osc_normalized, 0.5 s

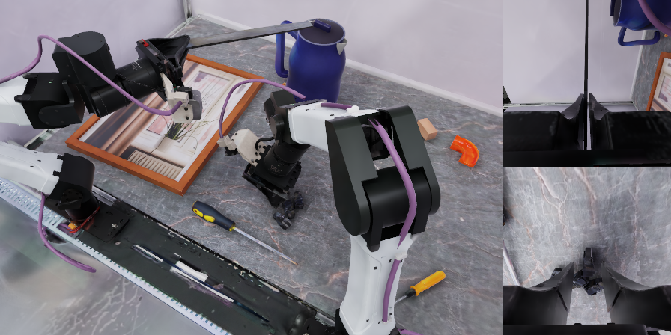R 233 -37 22, -6 32 -95, 99 11 -2, 39. L 253 169 317, 93 -38 0, 0 0 -100, 5. Camera -205 -227 716, 54 31 -78, 50 -87 0

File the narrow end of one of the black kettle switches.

[0.000, 0.001, -0.002, 0.000, 0.000, 0.000, 0.08, 0.000, -0.002, -0.001, 0.000, 0.000, 0.000, 1.00]
